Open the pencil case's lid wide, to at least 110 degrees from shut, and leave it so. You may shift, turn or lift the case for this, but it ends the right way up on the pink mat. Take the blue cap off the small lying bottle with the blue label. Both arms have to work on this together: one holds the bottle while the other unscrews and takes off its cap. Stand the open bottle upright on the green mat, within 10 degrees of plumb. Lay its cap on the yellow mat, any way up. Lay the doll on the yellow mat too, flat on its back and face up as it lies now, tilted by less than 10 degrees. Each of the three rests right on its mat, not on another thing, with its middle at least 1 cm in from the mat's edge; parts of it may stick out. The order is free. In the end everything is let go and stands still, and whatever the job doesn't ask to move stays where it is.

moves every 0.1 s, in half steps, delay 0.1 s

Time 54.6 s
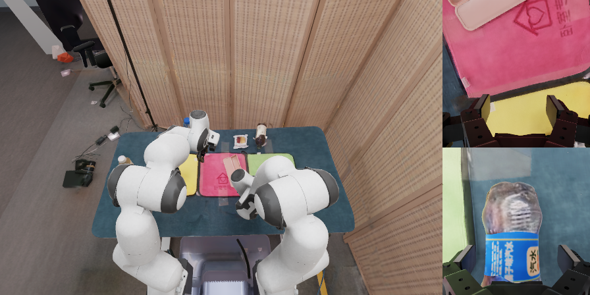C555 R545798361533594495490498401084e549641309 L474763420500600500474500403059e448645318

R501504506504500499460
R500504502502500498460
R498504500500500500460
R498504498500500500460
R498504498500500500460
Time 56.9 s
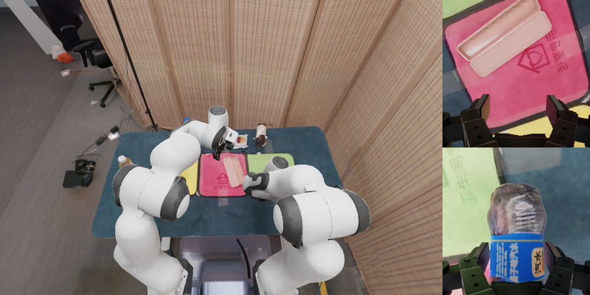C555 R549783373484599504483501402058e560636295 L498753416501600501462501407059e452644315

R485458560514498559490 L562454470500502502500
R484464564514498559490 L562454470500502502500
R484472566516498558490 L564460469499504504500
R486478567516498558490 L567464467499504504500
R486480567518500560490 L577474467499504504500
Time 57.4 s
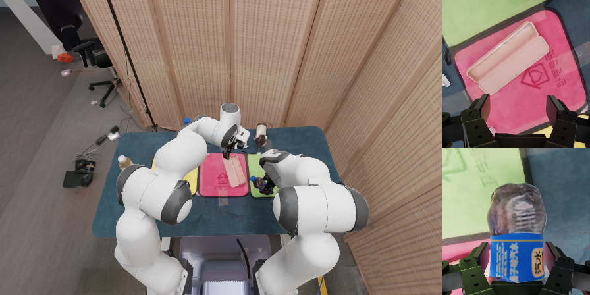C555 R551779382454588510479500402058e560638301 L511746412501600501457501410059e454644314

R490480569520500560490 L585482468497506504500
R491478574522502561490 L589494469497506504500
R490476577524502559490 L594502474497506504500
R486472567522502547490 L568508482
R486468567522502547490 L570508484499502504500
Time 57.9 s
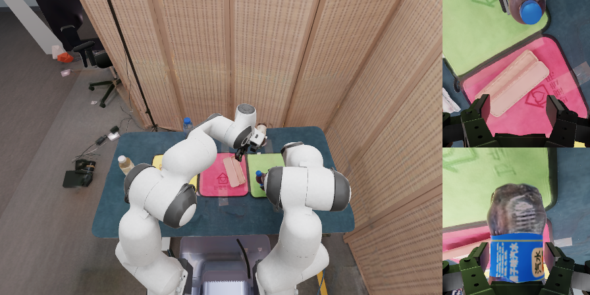C555 R554782390428568514477495403058e558645319 L529743406502600501450501413059e458646314

R481462570526502549490 L574508483499504504500
R477456563525502543490 L558504484
R481458560527504539490 L564502481499502504500
R482456556526504537490 L562502483499502504500
R480450553528504537490 L560500482
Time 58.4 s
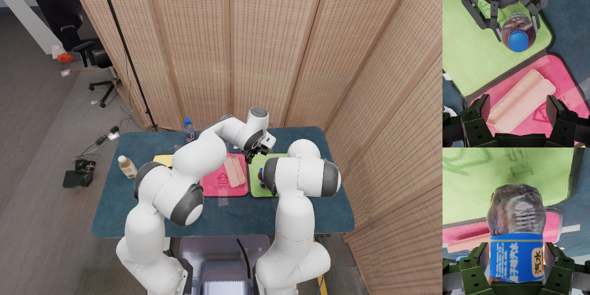C555 R554784394418555515477493403058e559653330 L539745404502600501446502416059e463648316

R481448549527504531490 L545500488499500506500
R483448548526504527490 L539500489
R482444545526506525490 L534500490499498504500
R480442543526506523490 L532500490
R480440543526506523490 L530500489499498504500
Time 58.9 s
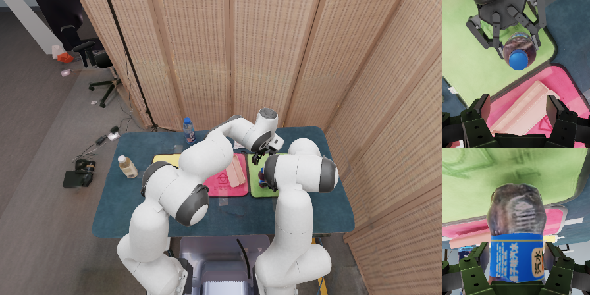C555 R554785395413547516477491403058e561658335 L547745402502600501443502418059e466651318

R480440541527506521490 L526500488
R482440542527506521490 L522500490
R482440542527506521490 L522500490499498504500
R482440542527504521490 L523498488
R488450534522504516490 L523498488
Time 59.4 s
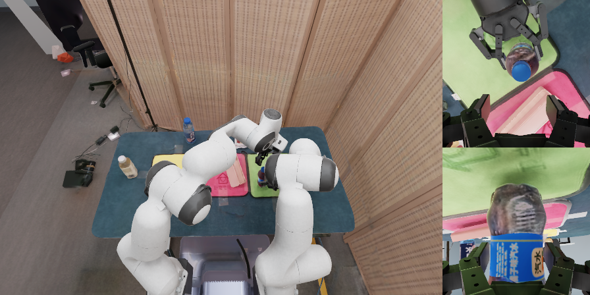C555 R553782398410539520476495403058e562659336 L551745402502600500442501419059e468652319

R494464521514504511490 L516498489
R496478509509502506490 L512498492
R496486501 L507498493499496504500
R494492497 L505498493499496504500
R496494497 L503498492499496504500
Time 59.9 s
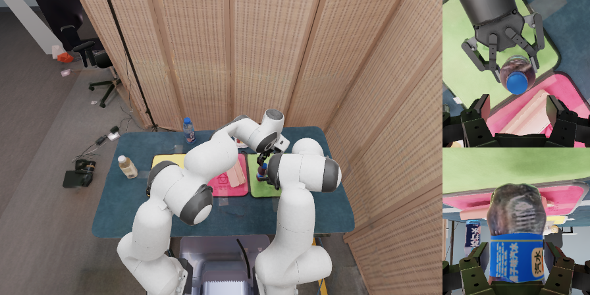C555 R552779401409534523475500403058e564659336 L553745401502600500442501419059e469653319

R497496495 L504498491499496504500
R499498496 L505498493
R499498494 L505498495
R499500494
R501500496
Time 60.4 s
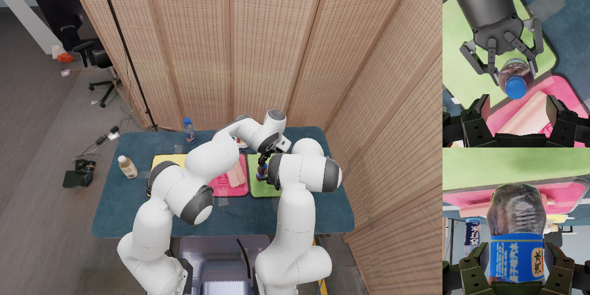C555 R552778401409533523475500403058e564658336 L554745400501600500443500418059e469653319

L495502503
L495502503
hold
hold
hold
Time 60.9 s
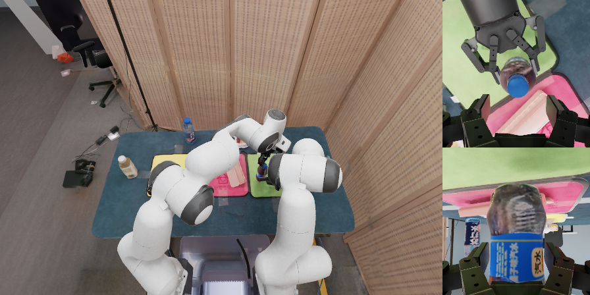C555 R552778400409533524475500403058e564658336 L553745401500600500443500418059e470653319

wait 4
L500504500
L500510498
L502524498
L505538497
L507552497
L506560499
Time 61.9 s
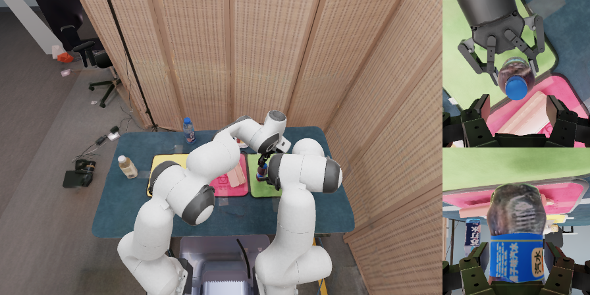C555 R552778400409534524475500403058e564658336 L554748400500600499443499418059e470654320

L504556499
L500548498
L498532498
L498518498
L498508500
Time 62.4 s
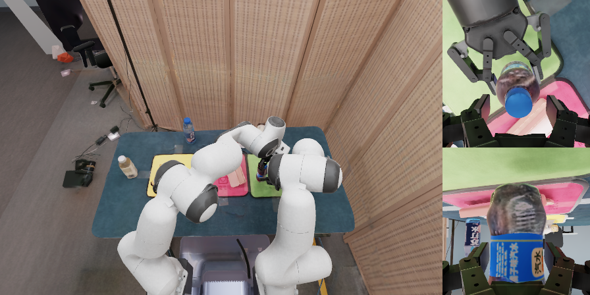C555 R552778400409534524475500403058e564658336 L555757400499600498443498418059e473657322

hold
hold
hold
L498504500504500499460
L496502497502500498460
L497502495502498500460
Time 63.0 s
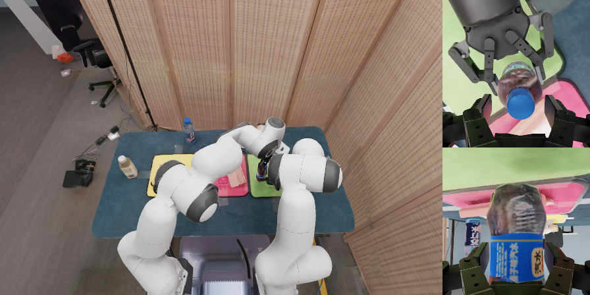C555 R552778400409534524475500403058e564658336 L555758400500600500442500418041e473657322

L497498495500498500460
L496496497500498500473
L496494497500500500473
L497496495500500500473
L497496495
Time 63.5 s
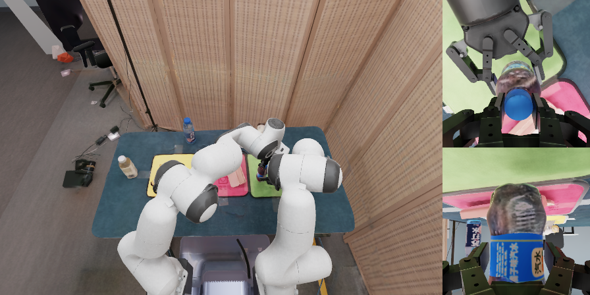C555 R552778401409534524475500403058e564658336 L555758400500600500443500418027e473657322

L499496496
L499498496
hold
L500496498500484500490
L500496498500466500490
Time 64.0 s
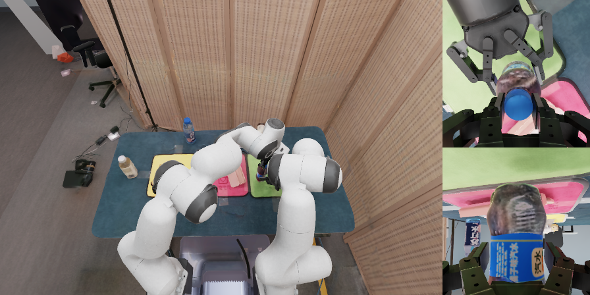C555 R552778401409533524475500403058e564658335 L554758400500600500444500417027e472656321

L500496498500424500490
L500496498500388500490
R502504498 L502496498498364500490
R504504499 L502496498498352498490
R504504499 L502498498497348495490
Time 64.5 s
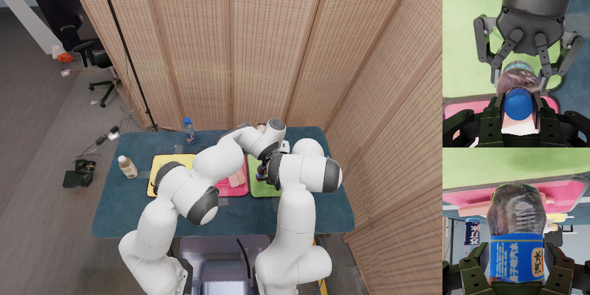C555 R552778401409533523475500403058e564658335 L554757400498600502500502400027e474656320

R504504499 L502498498497346495490
R504504499 L502498498497346495490
R502504498 L502498498497346495490
R502504498 L502500498497346495490
L502502498497346495490
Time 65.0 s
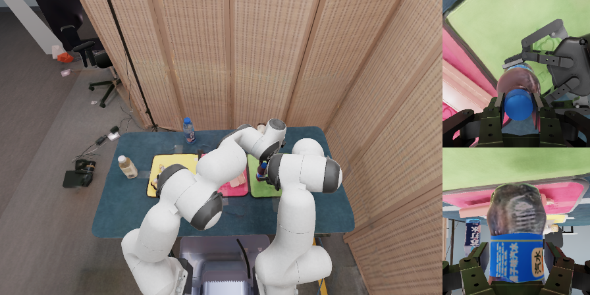C555 R552778401409534524475500403058e564658335 L554756400498600502590503457027e476656316

L500500498495376495490
L500498498494408497490
L500488498494436497490
L500478498494450497490
L501462496494468499490
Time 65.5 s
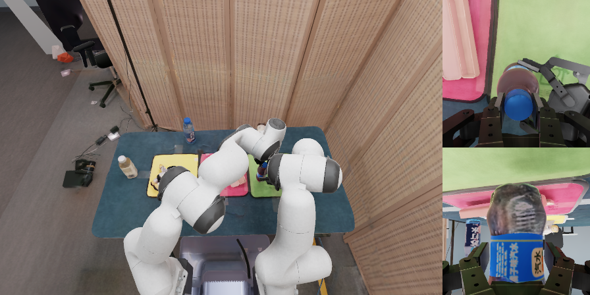C555 R552778401409534524475500403058e564658335 L554755400499600503598501518027e477655314

L501450496494482499490
L502458498494492499490
L508472499494496497490
L513486498494498499490
L514498499
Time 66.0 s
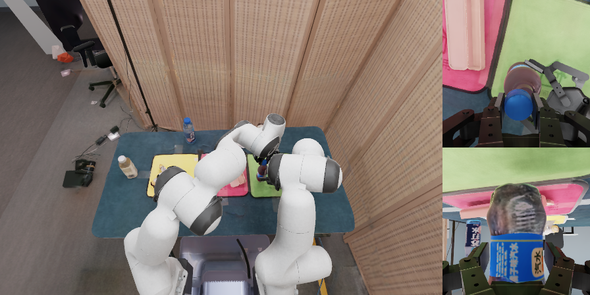C555 R552778400409534524475500403058e564658335 L552749400499600502597500525027e475653313

L514500499
L516500499
L518500501
L515502505
L511506508
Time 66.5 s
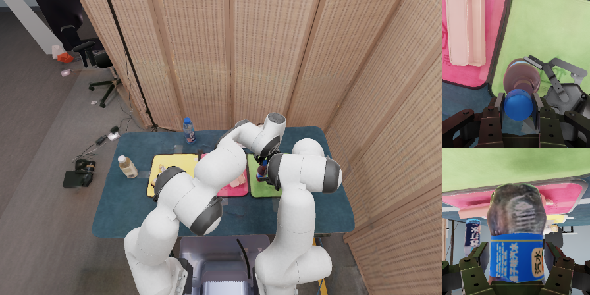C555 R552778400409534524475500403058e564658336 L553748399499600500597501526027e476654313

L507508507
L503506505
hold
hold
L496496497
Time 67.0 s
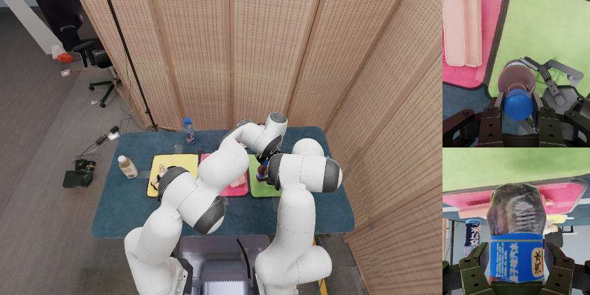C555 R552778400409534524475500403058e564658336 L555749400499600500596501527027e478655314

L496496497
L496496497
L496496497
L497496495
L497496495
L497496495
L497496495
R502502502 L485498495
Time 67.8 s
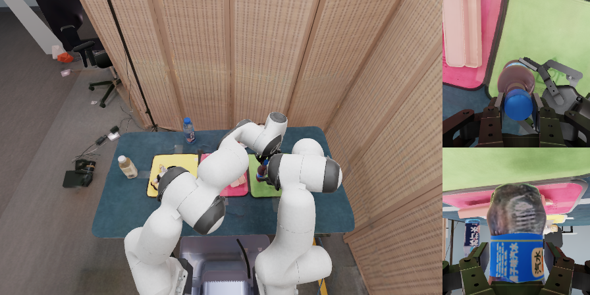C555 R552778400409534523475500403058e564658336 L554749400499600500597501526027e477655314

R502504502 L474500495
R502510502 L445502492
R500514502 L419506490500504498490
R500514500 L427506489
R500518502 L419510490503510496490
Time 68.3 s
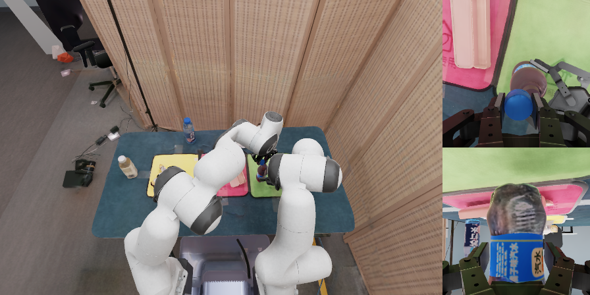C555 R552779400409534523475500403058e564659336 L548749400498600499597502525027e475653313

R500520502 L415516489502516498490
R501518504 L419518490504518499490
R501518504 L412526490504526499490
R501518506 L408532492506534499490
R501514506 L422530492506532499490
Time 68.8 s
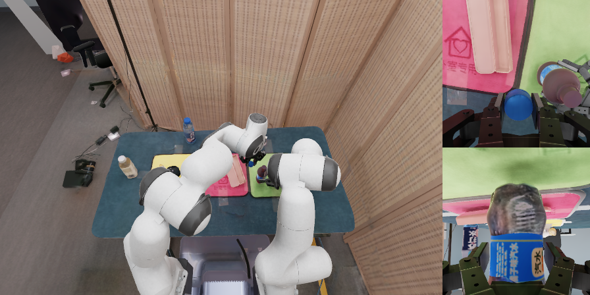C555 R552782399409534522476500403058e564660338 L534751399500600497599500514027e467647310

R499512508 L418532493508534501490
R499510508 L414532493508538501490
R498508510 L428528495508534501490
R500506510 L422530494508536501490
R500506510 L416532493508540501490
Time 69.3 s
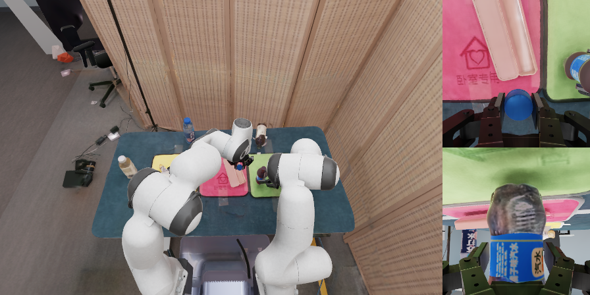C555 R552784399409534522477500403058e564662339 L521757397501600496600499493027e461644309

R500506510 L428526495508536501490
R501506508 L422528494508538501490
R498506510 L416530493510540502490
R498506510 L428524495510536502490
R498506510 L422528492508538501490
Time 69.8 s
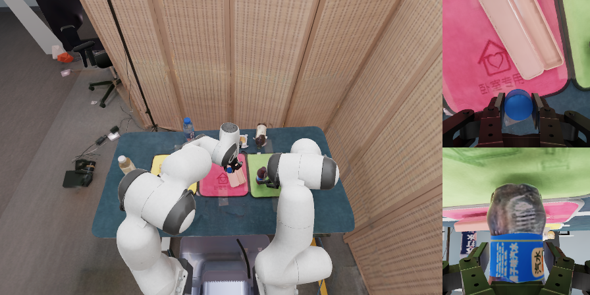C555 R552785399409535521477499403058e564662340 L507763397501600497596498470027e456642308

R500504510 L418528493508540501490
R500504510 L430524496508536501490
R500502512502506500490 L422526494508536503490
R500502512502506500490 L418528493508540503490
R500502512502506500490 L430524496508536501490
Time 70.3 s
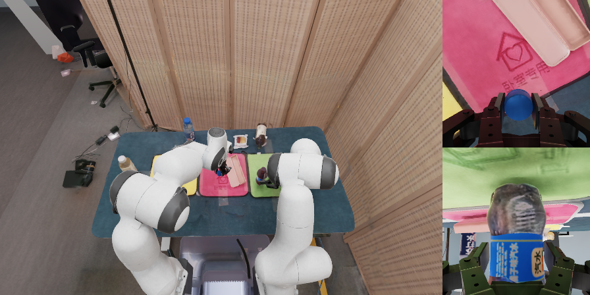C555 R552786399409535521477499403058e565663340 L493769395501600496585498448027e452641307

R498502512502506500490 L424526495508538501490
R498502510 L420528494508542501490
R499502508 L432524494508536501490
R499504504 L426526493508538501490
L420528494508540501490
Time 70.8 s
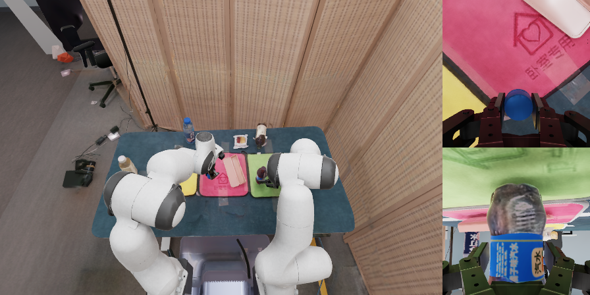C555 R552786400409534523475500403058e564663340 L479775394501600497571497430027e449641308

L432522494508534501490
L426526493506536501490
L424528493506540501490
L438522495506534501490
L434532494506528501490
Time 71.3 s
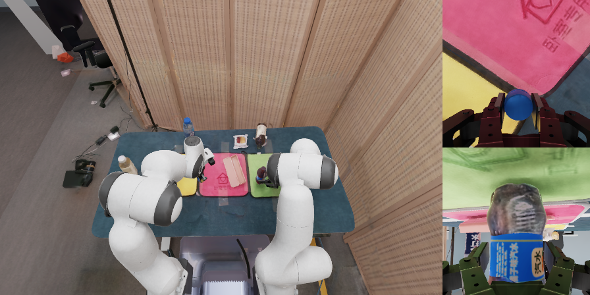C555 R552786401409534524475500403058e564663341 L466780393500600497553498415027e446641309

L434542496506526501490
L450536497506520501490
L453548500506512501490
L459554503506508501490
L467554504504506501490
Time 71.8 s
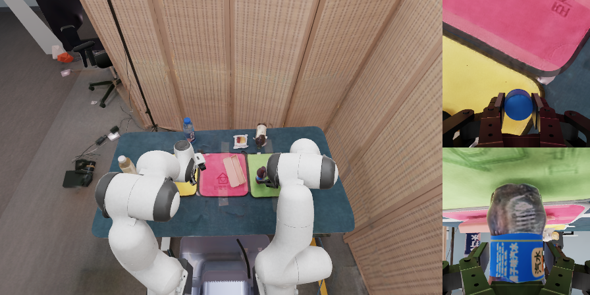C555 R552786401409534524475500403058e564663341 L456784392500600498544498410027e445641311

L473556503
L481554505
L487550506
L493542507
L497538508
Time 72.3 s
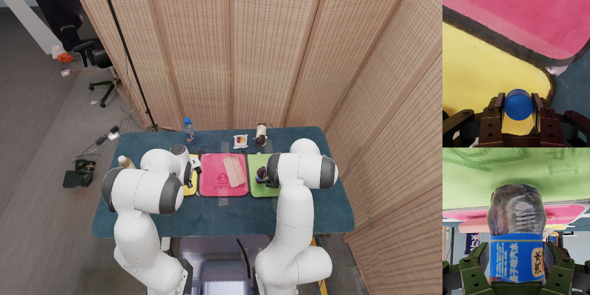C555 R552786401409534524475500403058e564663341 L451792391500600498543498410027e446643316

L501534508
L502534511
L502532511
L502532511
L502530511
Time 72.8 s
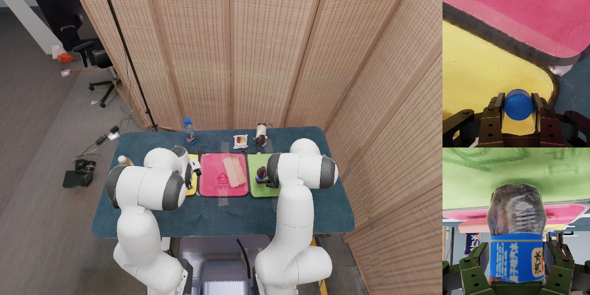C555 R552786401409534524475500403058e564663341 L450795391500600498543498410027e447645318

L502526513
L502522513
L504518513
L503516515
L505514515
